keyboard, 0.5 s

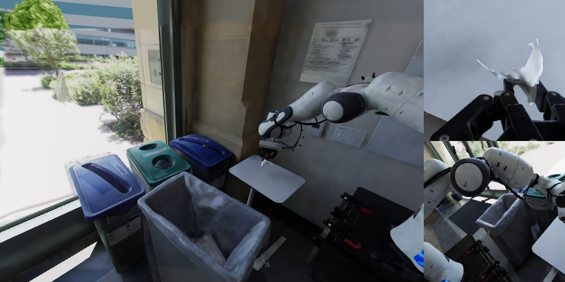R 401 614 987, 0 100 -1, -94 1 33, 29. Camera 698, 3 44 90, 100 -6 0

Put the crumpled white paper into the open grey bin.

> a30 r19 s44 q13 x29
